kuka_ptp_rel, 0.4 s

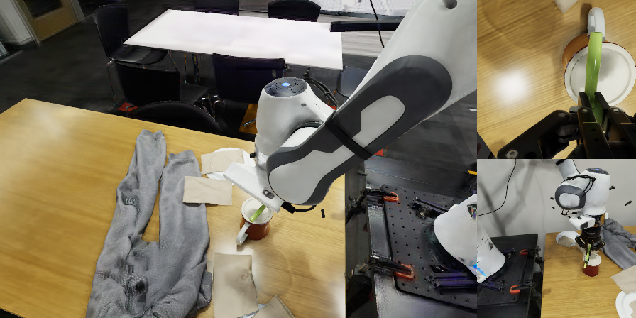R joints 45 26 -37 -140 37 156 90, 474 12 141, 0 -2 -100, 91 -42 1, 12. Camera 453 402 696, 17 -67 -72, -97 -25 1

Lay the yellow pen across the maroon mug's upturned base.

PTP_REL {A1 -2.54, A2 2.07, A3 2.04, A4 1.93, A5 0.66, A6 -0.55, A7 -0.63}
GRIP(0.5)
